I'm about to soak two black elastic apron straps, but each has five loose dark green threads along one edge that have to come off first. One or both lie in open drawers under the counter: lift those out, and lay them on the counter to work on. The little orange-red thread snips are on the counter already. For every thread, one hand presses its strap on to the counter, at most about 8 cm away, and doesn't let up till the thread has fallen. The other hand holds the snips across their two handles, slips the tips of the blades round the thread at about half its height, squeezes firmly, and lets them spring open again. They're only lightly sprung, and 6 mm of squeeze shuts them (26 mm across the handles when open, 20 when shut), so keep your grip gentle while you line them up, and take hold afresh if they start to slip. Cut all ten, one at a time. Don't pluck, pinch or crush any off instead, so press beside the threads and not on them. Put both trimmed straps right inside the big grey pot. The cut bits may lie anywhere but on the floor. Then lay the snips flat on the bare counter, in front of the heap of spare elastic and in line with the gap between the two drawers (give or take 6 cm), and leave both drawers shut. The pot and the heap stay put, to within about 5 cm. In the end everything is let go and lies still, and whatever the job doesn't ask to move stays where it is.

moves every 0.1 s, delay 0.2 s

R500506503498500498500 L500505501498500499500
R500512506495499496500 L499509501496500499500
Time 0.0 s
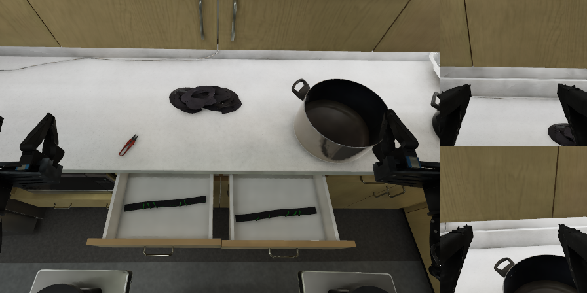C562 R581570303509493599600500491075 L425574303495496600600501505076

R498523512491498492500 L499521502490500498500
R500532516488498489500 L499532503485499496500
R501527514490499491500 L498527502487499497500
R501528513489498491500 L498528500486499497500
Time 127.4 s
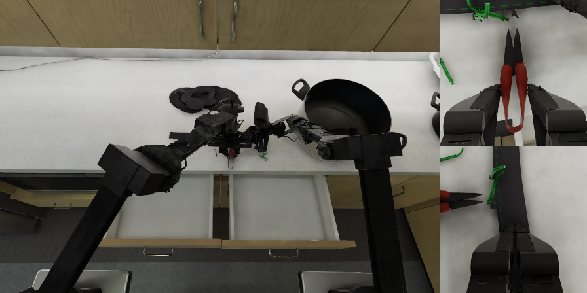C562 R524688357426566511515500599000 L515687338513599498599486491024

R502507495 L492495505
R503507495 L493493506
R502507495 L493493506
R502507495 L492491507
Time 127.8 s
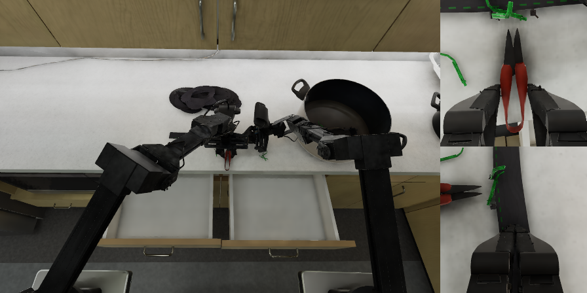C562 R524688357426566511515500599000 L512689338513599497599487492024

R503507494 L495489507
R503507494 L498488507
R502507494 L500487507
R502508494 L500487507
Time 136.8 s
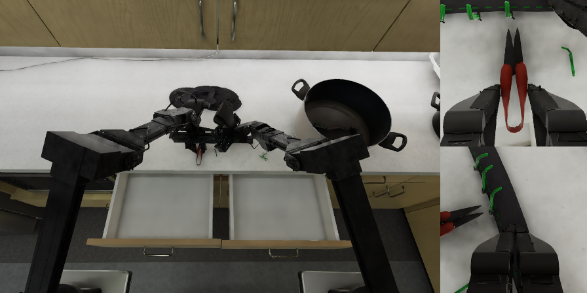C562 R494685360431565530541501591000 L487686342514599498599486492024

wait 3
R496501501501499503500 L499502502
R491502501502498505500 L498502505
R489506500502497506500 L497502504
R488509499502497506500 L497502503
R492507498501498505500 L497502501
R496508498 L498501502
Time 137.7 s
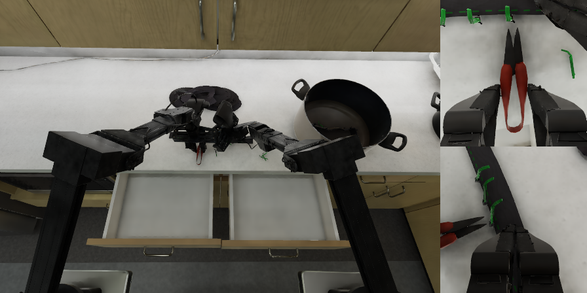C562 R491685361426560531539501592000 L486686342514599498599486492024

R498509499 L499502501
R500510497 L499502501
R500510496 L499501501
R501510495
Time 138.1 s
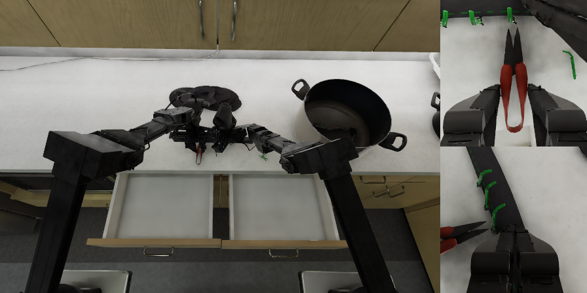C562 R490687361424558531539501592000 L486686343514599498599486492024

R502512493
R503511493
R503510492
R503509493
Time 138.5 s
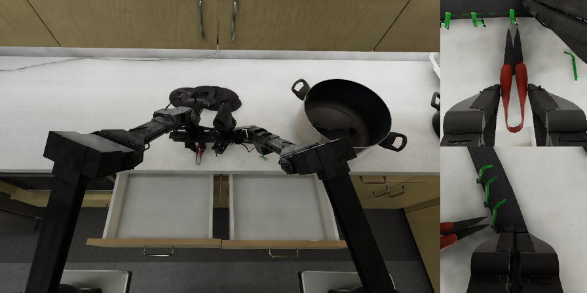C562 R490688361424557532539500592000 L486686343514599498599486492024

R503509493
R503509493
R503509493
R503509493
R503508494
R503508494
R503508495
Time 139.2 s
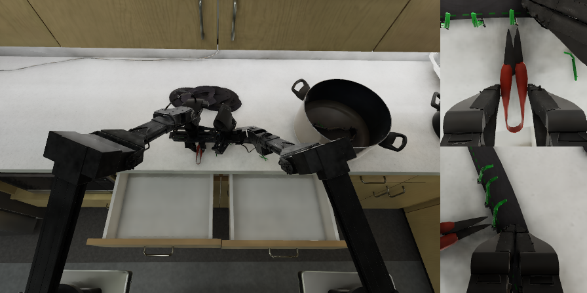C562 R490688360424556532539501592000 L486686343514599498599486492024

R503507496
R503506496
R503506496
R502506496
R502506496
R502506496
R502506496
R502506496
R502506496
R502506496
R502506496
R502506496 L500501502
R502506496 L500502504
R502506496 L500502505
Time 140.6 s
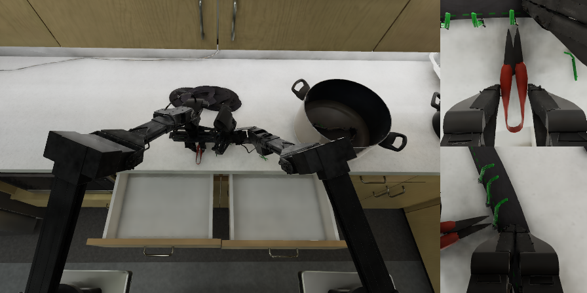C562 R490688360423556532539501592000 L486686343514599498599486492024

R502506496 L499501506500500501500
R502506496 L499501504
R502506496 L499500503
R502506496
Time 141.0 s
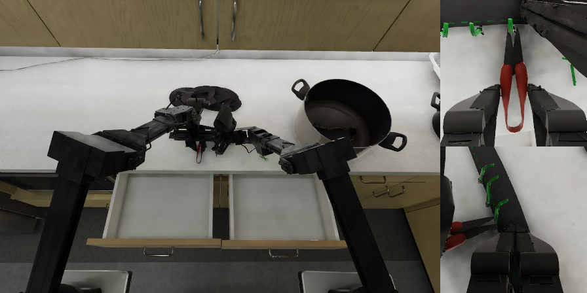C562 R490688360423556532539501592000 L487687344513599498599486491024

R502506496
R502506497
R502506496
R502506496
R502506496
R502506496
R502506496
R502506496
R502506497
R502506496
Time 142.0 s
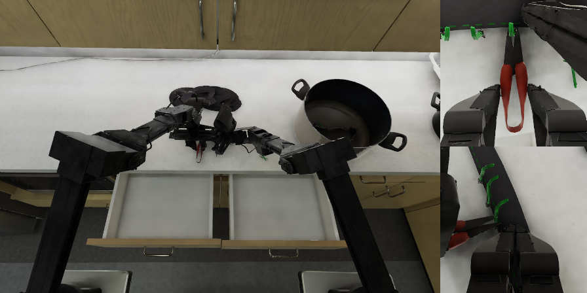C562 R490688360423556532539501592000 L486687345513599498599487491024

R502506496
R502506496
R502506496
R502506496 L500500500500500500482
R502506496 L500499500500500500482
R502506496 L500500500500500500484
R502506497 L500500500500500500485
R502506496 L500500500500500500504
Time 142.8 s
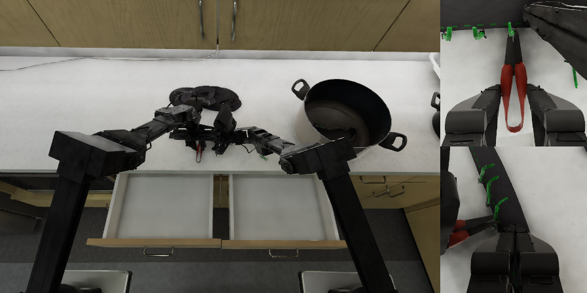C562 R490688360423556532539501592000 L486687345513599498599487491022

R502506496
R502506497 L500500500500500500490
R502506497 L500500500500500500488
R502506496 L497499495500500499504
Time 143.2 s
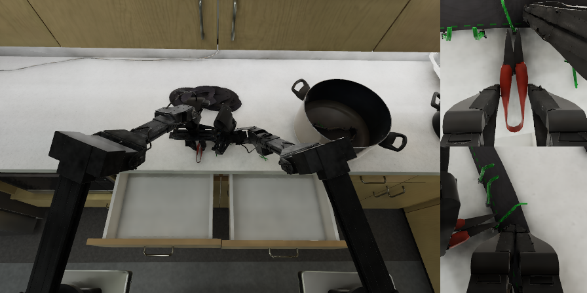C562 R490688360423556532539501592000 L486687345513599498599487491021

R502506496 L494499491500500499505
R502506496 L494498490
R502506497 L494492497
R502506497 L494490502
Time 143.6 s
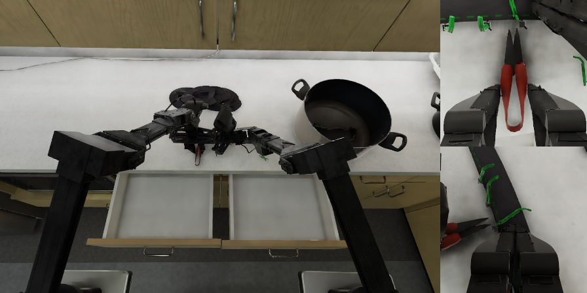C562 R490688360423556532539501592000 L484689342513599496599487493024

R502506496 L493490504
R502506496 L492490503
R502506497 L492490504
R502506497 L493490503
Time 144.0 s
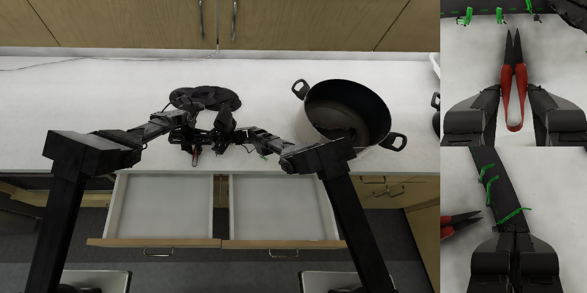C562 R490688360423556532539501592000 L482689342513599497599487493024

R502506496 L497490503
R502506496 L500490502
R502506497 L501490502
R502506497 L502490502
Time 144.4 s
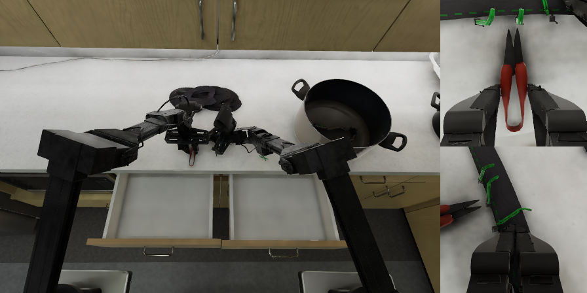C562 R490688360423556532539501592000 L480689342513599497599487493024

R502506496 L502490502
R502506496 L502492502
R502506497 L501496500
R502506497
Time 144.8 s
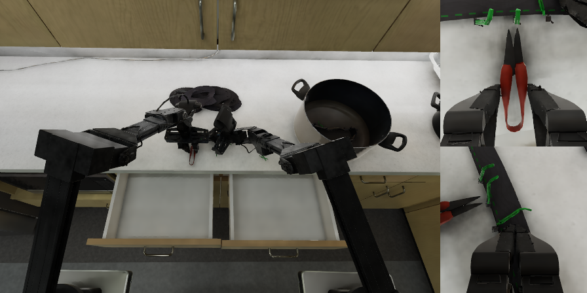C562 R490688360423556532539501592000 L480687343514599498599486492024

R502506496
R502506496
R502506497
R502506497
R502506496
R502506496 L501500502
R502506497 L502500503
R502506497 L502501504
R502506496 L502500506
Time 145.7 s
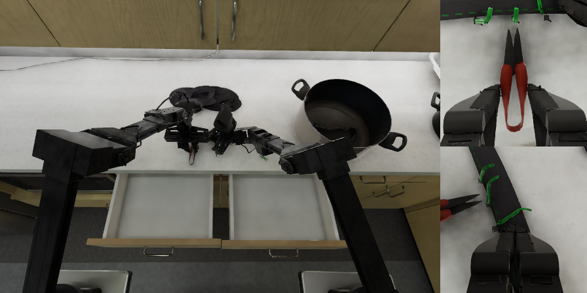C562 R490688360423556532539501592000 L480687343514599497599486492024

R502506496 L502502506
R502506497 L501504506
R502506497 L500507503
R502506496 L499509500
